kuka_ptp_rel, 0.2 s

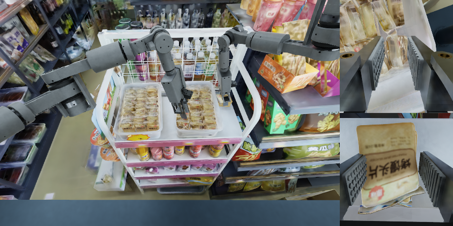R joints -13 80 12 -33 78 82 124, 630 -283 50, 1 -26 -97, -100 -4 0, 50. L joints 6 103 -40 -55 -76 86 36, 474 -65 138, -11 -29 -95, -94 34 0, 24. Torso joints 372. Base. Head 0 52. Camera 56 -6 666, 62 0 -79, 0 -100 0

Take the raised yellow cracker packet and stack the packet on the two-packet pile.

R: PTP_REL {A1 0.00, A2 0.43, A3 -0.14, A4 0.45, A5 -0.08, A6 0.23, A7 0.00}
R: GRIP(69.1)
L: PTP_REL {A1 0.77, A2 0.20, A3 0.35, A4 0.03, A5 0.52, A6 -1.02, A7 -0.16}
L: GRIP(25.4)
